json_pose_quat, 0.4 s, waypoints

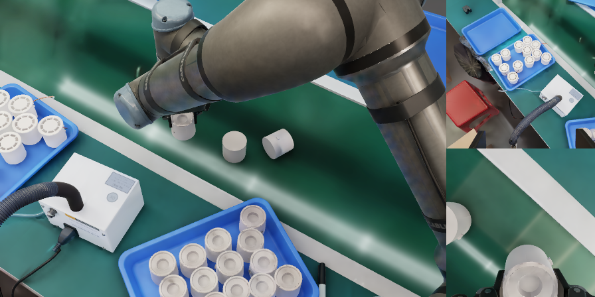R 674 -93 76, 0 0 -100, 15 99 0, 53. L 371 301 627, 47 3 -88, 1 -100 -3, 87. Camera -74 65 1057, 54 -18 -82, -32 -95 0
{"right": {"position": [0.674, -0.093, 0.076], "rotation": [0.001, -0.075, -0.997, -0.001], "gripper": 0.053}, "left": {"position": [0.371, 0.301, 0.627], "rotation": [0.015, -0.969, -0.004, -0.245], "gripper": 0.087}}

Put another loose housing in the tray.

{"right": {"position": [0.598, -0.050, 0.160], "rotation": [0.001, -0.016, -1.000, -0.001], "gripper": 0.035}}
